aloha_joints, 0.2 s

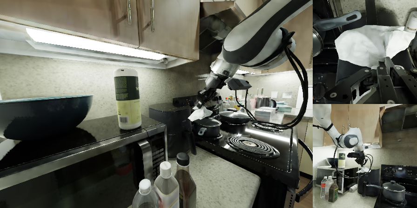R joints -18 -23 12 -146 18 154 -16, 530 -53 325, 52 0 -85, 4 100 2, 8. Camera 257 409 420, 81 -57 -15, -58 -81 -5
[-0.314, -0.405, 0.211, -2.554, 0.310, 2.695, -0.279, 0.09]

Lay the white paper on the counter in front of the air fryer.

[-0.355, -0.438, 0.252, -2.601, 0.248, 2.595, -0.202, 0.00]
